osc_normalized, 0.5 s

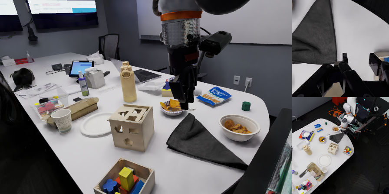R 305 187 260, -9 -7 -99, -22 98 -5, 41. Camera 68 550 483, 68 -60 -42, -68 -73 -8

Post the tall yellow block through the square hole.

[0.099, 0.322, -0.173, 0.038, -0.043, 0.013, 0.06]
